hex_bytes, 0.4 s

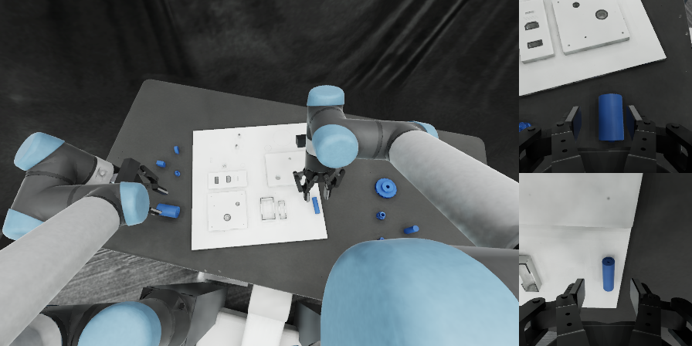R 162 704 217, 7 87 -49, 99 0 14, 46. L -274 680 192, 49 86 -9, -17 -1 -98, 46. Camera 758, 0 93 37, 100 0 0

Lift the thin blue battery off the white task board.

8028008048088047FD765800800800800800800765
